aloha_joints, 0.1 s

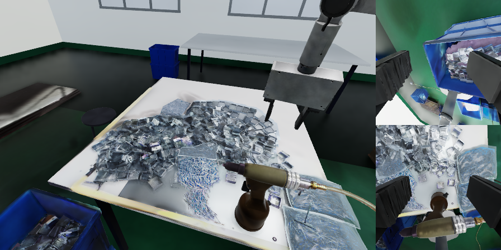R joints 64 55 -28 -62 112 92 72, 686 -285 334, 21 -9 -97, -43 -90 -1, 72. L joints 56 21 -98 -63 -68 123 -60, 439 771 153, -45 1 -89, 80 -44 -41, 72. Base. Camera 251 -3 624, 81 -1 -59, 1 -100 3
[0.971, 0.367, -1.706, -1.094, -1.194, 2.145, -1.051, 1.00, 1.113, 0.956, -0.487, -1.088, 1.952, 1.610, 1.261, 1.00, 0.000, 0.000, 0.000]

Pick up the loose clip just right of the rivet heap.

[0.971, 0.367, -1.706, -1.094, -1.194, 2.145, -1.051, 1.00, 1.113, 0.956, -0.487, -1.088, 1.952, 1.610, 1.261, 1.00, 0.010, -0.003, 0.000]
